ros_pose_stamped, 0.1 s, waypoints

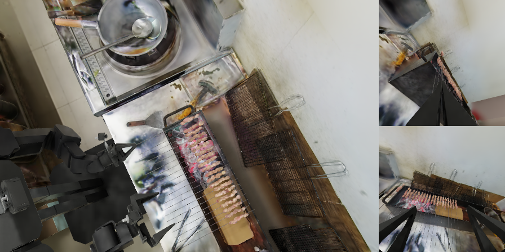R 428 -226 534, 94 -2 -33, 8 -95 29, 99. L 389 27 303, 100 -2 -3, 2 -48 88, 1. Camera 561 -148 1289, 7 15 -99, 89 -45 -1
right_pose: {position: {x: 0.4283, y: -0.2257, z: 0.5342}, orientation: {x: 0.806, y: 0.120, z: 0.571, w: 0.097}}
right_gripper: {position: 0.0993}
left_pose: {position: {x: 0.3892, y: 0.0271, z: 0.3030}, orientation: {x: 0.621, y: 0.362, z: 0.594, w: 0.362}}
left_gripper: {position: 0.0009}

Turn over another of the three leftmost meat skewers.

left_pose: {position: {x: 0.3892, y: 0.0227, z: 0.3090}, orientation: {x: 0.682, y: 0.202, z: 0.665, w: 0.229}}
left_gripper: {position: 0.0002}
